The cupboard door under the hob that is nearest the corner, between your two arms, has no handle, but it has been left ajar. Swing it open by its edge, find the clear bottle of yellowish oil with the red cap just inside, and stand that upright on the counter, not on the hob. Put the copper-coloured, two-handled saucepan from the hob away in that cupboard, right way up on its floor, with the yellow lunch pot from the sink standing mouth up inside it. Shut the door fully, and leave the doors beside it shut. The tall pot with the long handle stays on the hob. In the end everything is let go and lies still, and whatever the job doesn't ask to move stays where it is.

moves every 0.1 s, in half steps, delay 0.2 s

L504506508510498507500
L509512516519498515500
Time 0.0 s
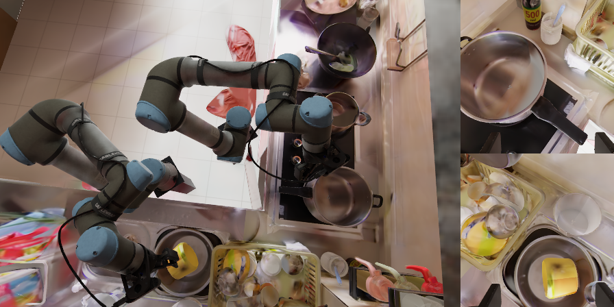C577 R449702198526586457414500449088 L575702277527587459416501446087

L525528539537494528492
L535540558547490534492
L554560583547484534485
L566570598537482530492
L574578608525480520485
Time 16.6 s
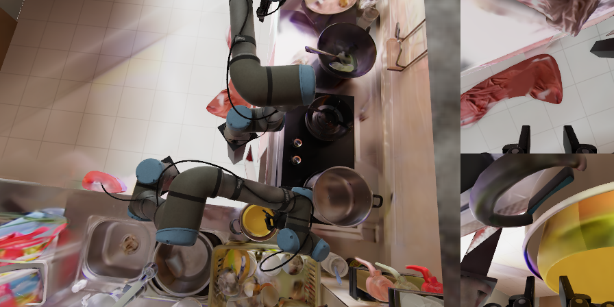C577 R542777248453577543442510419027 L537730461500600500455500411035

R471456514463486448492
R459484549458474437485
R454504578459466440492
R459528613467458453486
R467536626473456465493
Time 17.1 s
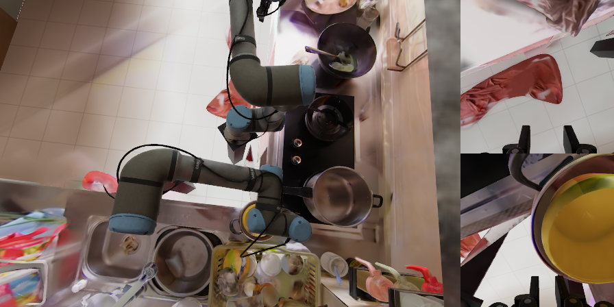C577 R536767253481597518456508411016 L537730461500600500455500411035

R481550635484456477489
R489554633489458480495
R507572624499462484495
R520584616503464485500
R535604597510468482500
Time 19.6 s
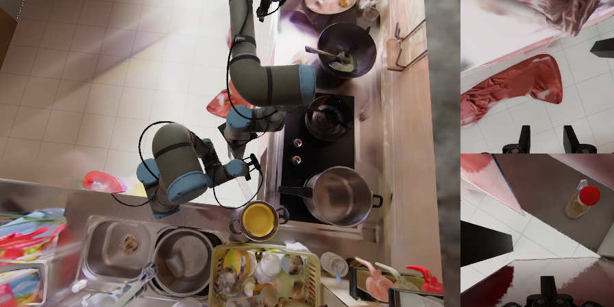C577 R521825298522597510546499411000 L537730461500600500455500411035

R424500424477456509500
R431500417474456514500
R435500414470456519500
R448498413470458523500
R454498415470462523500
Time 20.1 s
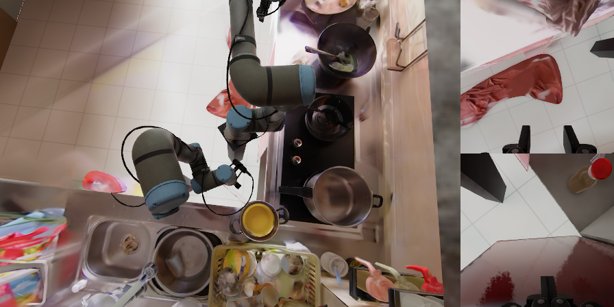C577 R503825281512599497575489435000 L537730461500600500455500411035

R471498432478472519500
R480498448483478515500
R489500463488484511500
R490500469488486511500
R495500482494492505500
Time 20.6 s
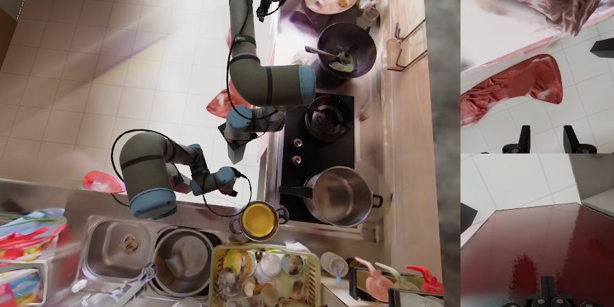C577 R494825265500598480590492458000 L537730461500600500455500411035

R498500492
hold
hold
hold
R509516508506506499514
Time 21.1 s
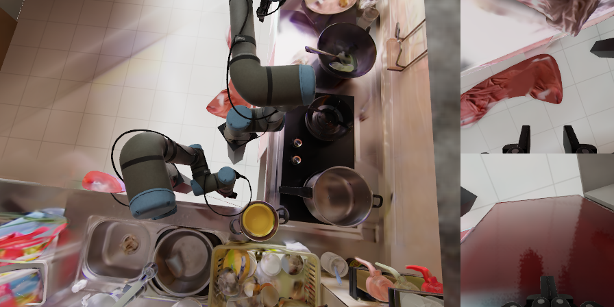C577 R494825262498597476593493463000 L537730461500600500455500411035

R521530519509512497500
R544562538519526494514
R559582548526536491500
R570610553527550492516
R572620551524556493516
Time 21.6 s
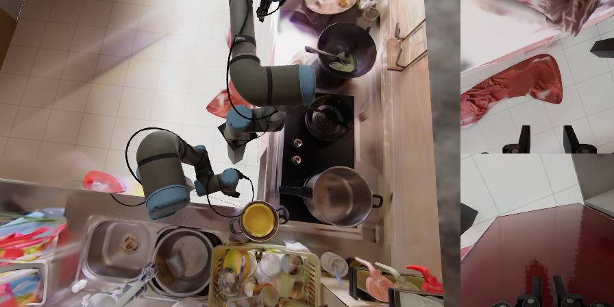C577 R499832267498599484588494453014 L537730461500600500455500411035

R567634548515562496532
R560636546509564497521
R554640549507568500532
R552640552507570500520
R548640550511570502525
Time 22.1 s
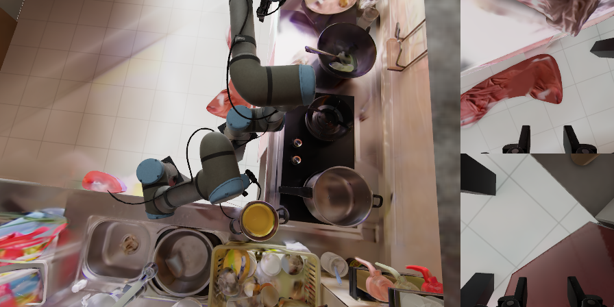C577 R514861278499600499556500417045 L537730461500600500455500411035

R550640547514570505515
R556634528515562506518
R561628510514556505510
R578610493504548501515
R593598488495546497508
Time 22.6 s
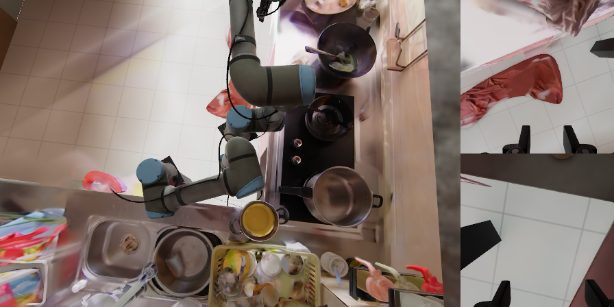C577 R526893288499600509506509401076 L537730461500600500455500411035

R622568496488536492507
R639546506486528488500
R640518518490518483500
R626508521492512483500
R591500519497506486500
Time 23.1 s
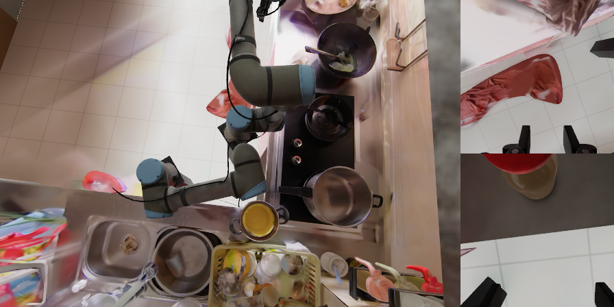C577 R552910287507600504476506403087 L537730461500600500455500411035

R566500514500504490500
R529500508501502496500
R512500503
hold
hold
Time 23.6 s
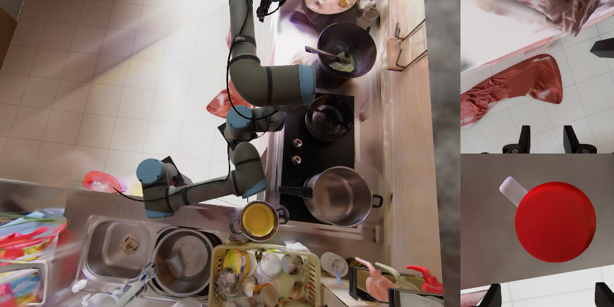C577 R569911290515599502472506404087 L537730461500600500455500411035

hold
R510500492499488494500
R518500484500476490500
R535500473496464485500
R545500470495460482500
R552502477492464483500
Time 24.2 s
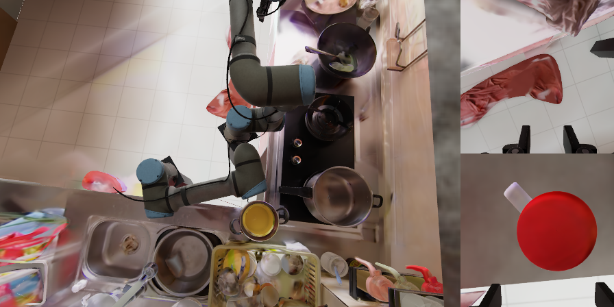C577 R572911288519598503481506402087 L537730461500600500455500411035

R552502485493472485500
R548502494492480490500
R544500492492482490500
R525500495496488495460
R509500497499496497460
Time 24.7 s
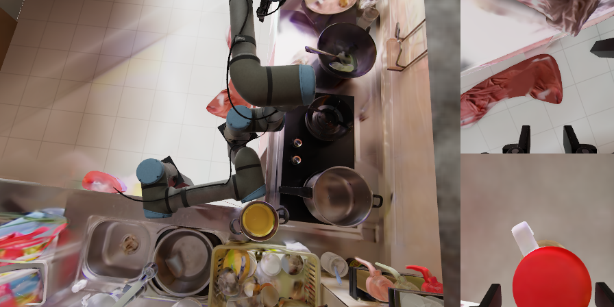C577 R583911285530595503506501400087 L537730461500600500455500411035

R498500499500500500460
R500500500500500500460
R498500499500500500460
R498500499500500500460
R498490499500500500460
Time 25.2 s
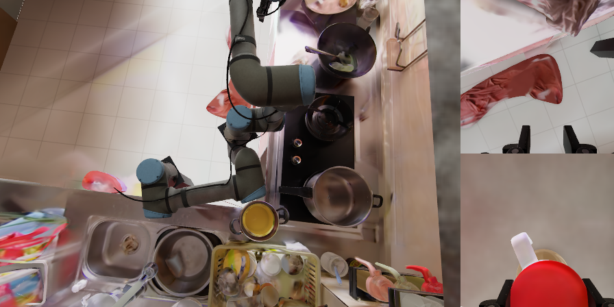C577 R586910284531595503510500400066 L537730461500600500455500411035

R500480500
R502482501
R507486500
R504494501
R504494501
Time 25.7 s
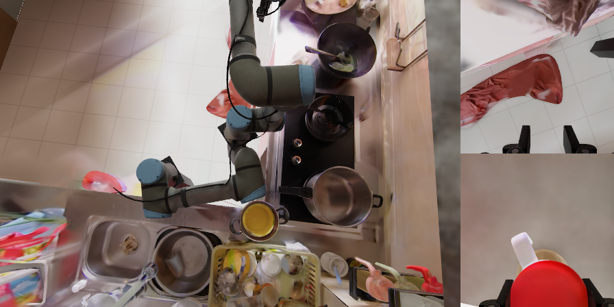C577 R585909284531595503510500400066 L537730461500600500455500411035

R504494501
R504494501
R504496501
R503498499
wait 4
R481498506500490500490
R462498510500480500490
R419500520500460500490
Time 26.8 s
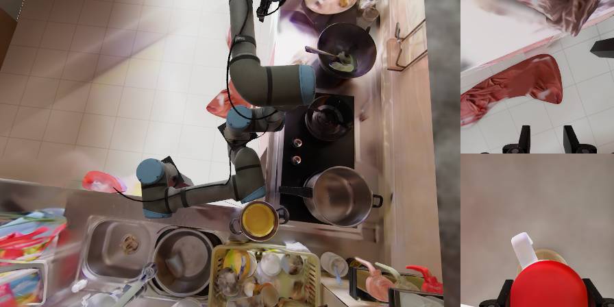C577 R585908284531595503510500401066 L537730461500600500455500411035

R395500525500446500490
R368488533500432500490
R361476536500428500490
R364446536500430500490
R378424533499436502490
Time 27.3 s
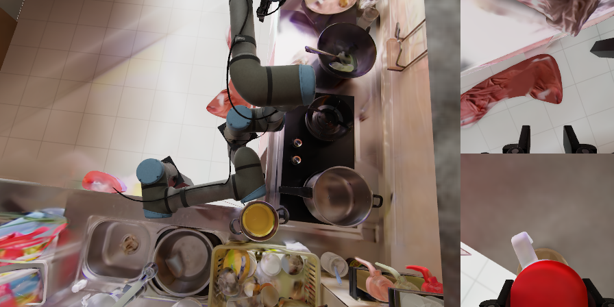C577 R564907289528595515547500412066 L537730461500600500455500411035

R406398531500456500490
R426392530500472500490
R437386532500500500490
R434384537500516500490
R426378527500538500490
